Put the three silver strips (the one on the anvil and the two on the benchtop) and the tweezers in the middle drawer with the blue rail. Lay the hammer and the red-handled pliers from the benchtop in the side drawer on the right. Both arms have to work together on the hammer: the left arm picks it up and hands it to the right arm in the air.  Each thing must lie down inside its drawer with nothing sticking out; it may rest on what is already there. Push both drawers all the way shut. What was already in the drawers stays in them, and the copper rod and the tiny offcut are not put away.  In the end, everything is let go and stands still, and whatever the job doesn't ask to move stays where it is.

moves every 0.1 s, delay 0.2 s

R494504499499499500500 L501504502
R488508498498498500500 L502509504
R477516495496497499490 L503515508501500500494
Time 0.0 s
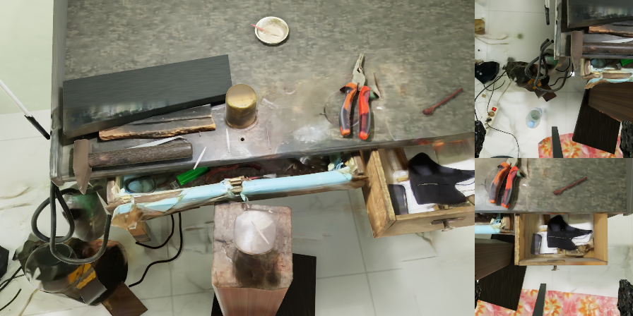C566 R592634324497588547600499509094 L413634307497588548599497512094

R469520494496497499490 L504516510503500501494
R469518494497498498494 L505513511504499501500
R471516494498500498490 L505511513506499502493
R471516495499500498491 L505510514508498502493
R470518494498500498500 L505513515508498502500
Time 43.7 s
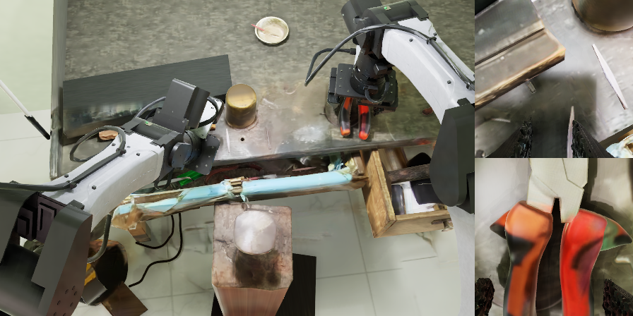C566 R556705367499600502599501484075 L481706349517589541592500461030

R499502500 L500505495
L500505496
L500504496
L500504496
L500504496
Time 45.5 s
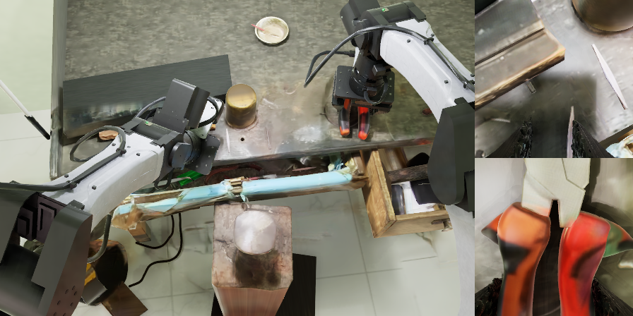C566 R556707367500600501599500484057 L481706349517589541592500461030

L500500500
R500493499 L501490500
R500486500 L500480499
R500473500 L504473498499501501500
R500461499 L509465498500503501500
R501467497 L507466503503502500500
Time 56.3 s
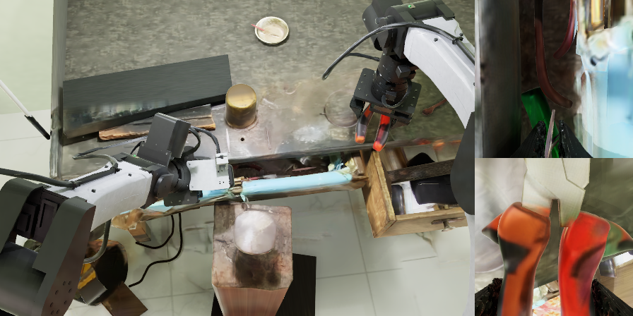C566 R563700356502600492591495459057 L479720339530589535510533406012

R513482493504517500490 L500487495
R512483492504516500490 L501472491
R511484493503515500490 L501458486500498500500
R509484495503513500490 L502451484
R510485493503514500490 L502457485498490498500
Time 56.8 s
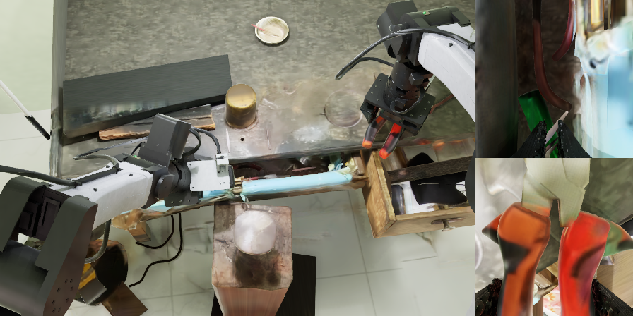C566 R568699352502600491582494443057 L479718340531588536510534407011

R511486491503515500490 L502470487495482497500
R513485488503516500490 L501478491493476497505
R514485489503517500490 L501480492492473496505
R513485490503517499490 L502477495492471496505
R513486490502517499490 L504473499493470495500
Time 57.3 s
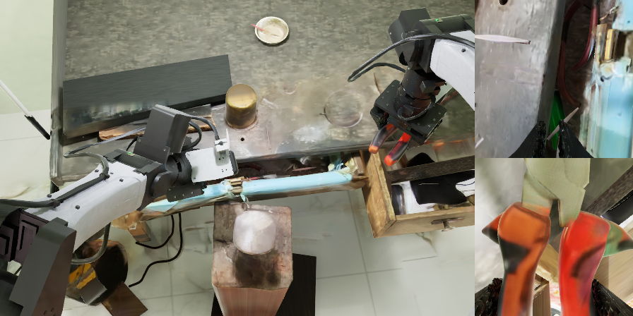C566 R572700348502599490573492432057 L480708339531586540525534409014

R512488490502517499490 L505471502494469495500
R512488489502517500490 L505472504495469495500
R512488489502517500490 L503476502494469496505
R511488490502517500490 L503482499493469496505
R510489491502517500490 L502487498492469497505
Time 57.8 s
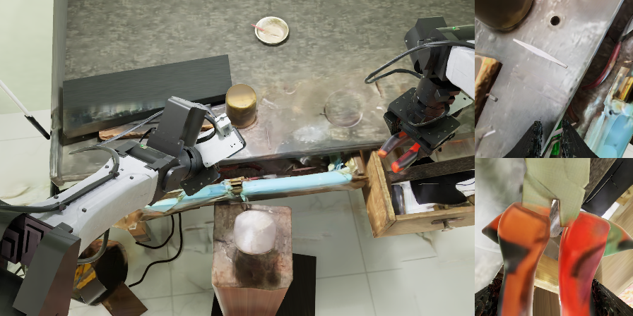C566 R577700343501599488558490419057 L484702343525585546558525422019

R509490491501516499490 L502492498491468497500
R509490491501517499490 L501497498490468498500
R509490491501517499490 L500501497490468498500
R511493488501517500490 L499503495489469498505
R513496487501517500490 L499502495490469498505
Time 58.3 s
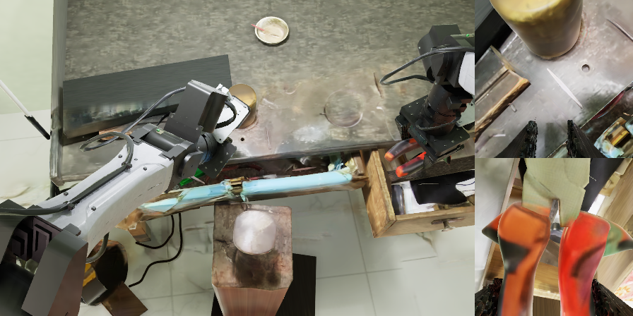C566 R580701340500599487544488411057 L488697348519584550581516443024

R514499485501517499490 L499501496490469499505
R514500486501517499490 L500501495491469499500
R510503490501515499490 L500503496490469499500
R508505493502514499490 L500505496490469499500
R505508495502513500490 L498508495490469500500
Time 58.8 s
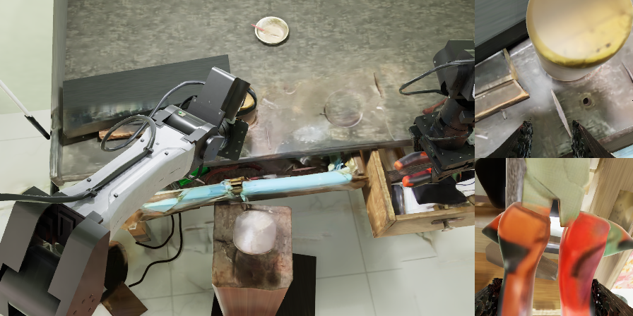C566 R585705334499599485525486404057 L492696353510586549597503475030

R505510495502512500490 L496510491490470501500
R504513496502510500490 L494511487491477503500
R503517497502507500490 L493511486493483504500
R502520497501505500490 L491511485494489506500
R502521497500503500490 L492510487495493506500
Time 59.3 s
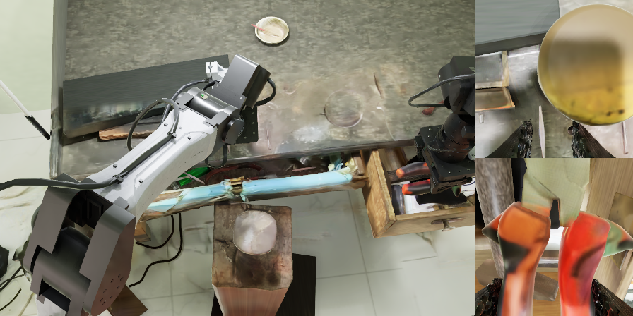C566 R586712332498599486515487402057 L495699357504589546600494504030

R502518497 L493508488496495507500
R502519495498503500490 L493510488496496507500
R502518494498503500490 L493512488497497507500
R501517493498503500490 L493513488497497507500
R501513494497503500490 L493512488497498507500
